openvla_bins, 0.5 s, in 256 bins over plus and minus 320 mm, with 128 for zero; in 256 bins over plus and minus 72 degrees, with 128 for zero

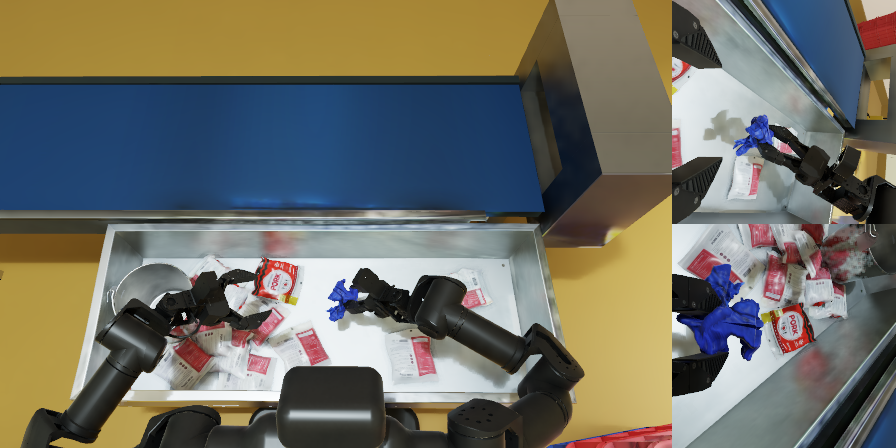R 43 202 1322, -52 7 85, 52 -77 38, 39. L -179 177 1179, 74 -7 67, 43 82 -39, 95. Camera 1510, -1 -43 -90

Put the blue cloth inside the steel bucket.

108 122 117 133 109 113 0 137 122 129 129 133 138 224
